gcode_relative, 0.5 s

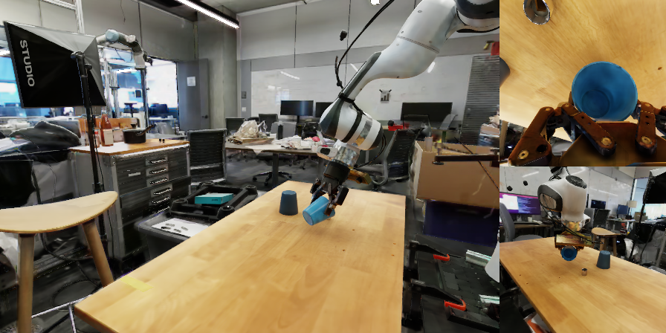R 498 -39 75, 25 40 -88, -82 58 3, 73. Camera 252 812 400, 51 -84 -20, -86 -52 0

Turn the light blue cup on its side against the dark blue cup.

G91 G1 X15.0 Y-2.4 Z-20.0 A5.5 B-3.4 C2.0 S33.3
